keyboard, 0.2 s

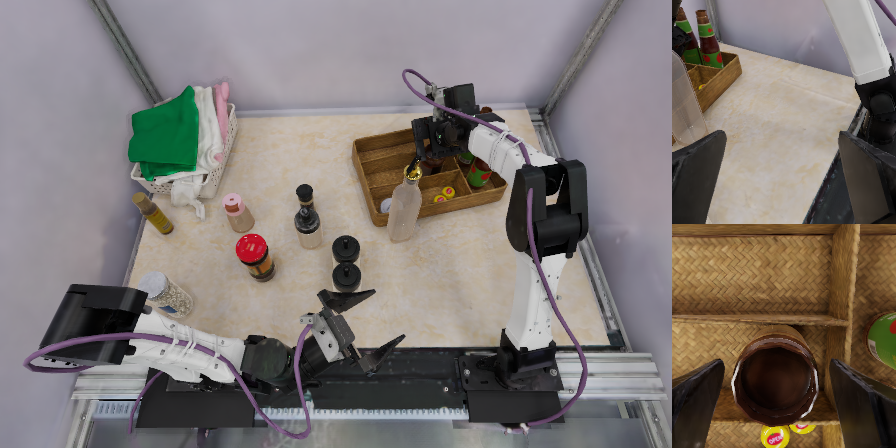R 228 772 642, -14 77 62, 98 0 22, 80. L 57 638 175, 85 -17 50, 51 -1 -86, 88. Camera 860, -3 87 49, 100 4 0

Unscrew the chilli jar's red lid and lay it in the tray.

R> d3 r26 s16 k1
